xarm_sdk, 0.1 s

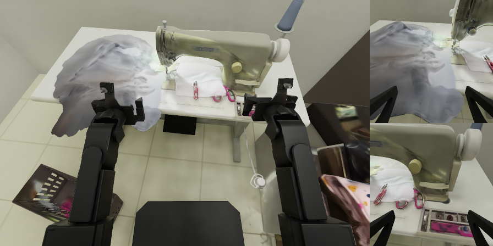R 562 -230 158, 94 0 -35, 0 -100 1, 99. L 557 218 142, 93 -3 -38, -2 -100 2, 99. Base. Camera 220 23 580, 50 0 -87, 0 -100 0
right.set_servo_cartesian([562.0, -230.4, 158.0, 179.0, -69.7, 1.2])
right.set_gripper_position(845)
left.set_servo_cartesian([557.0, 217.7, 141.6, 177.5, -67.9, 0.9])
left.set_gripper_position(842)
base.move(0.0, 0.0, 0.0)

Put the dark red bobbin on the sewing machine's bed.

right.set_servo_cartesian([562.2, -230.4, 157.8, 179.0, -69.6, 1.2])
left.set_servo_cartesian([557.2, 217.6, 141.7, 177.5, -67.9, 0.9])
base.move(9.9, 1.5, 0.2)
